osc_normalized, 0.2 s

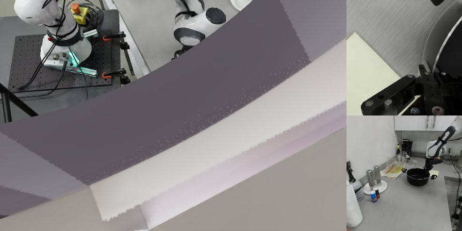R 567 -162 81, 1 0 -100, 46 89 1, 4. Camera 366 -777 1100, 4 38 -92, 100 -9 0

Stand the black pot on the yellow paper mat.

[-0.003, 0.002, 0.118, 0.000, 0.000, 0.000, 0.99]
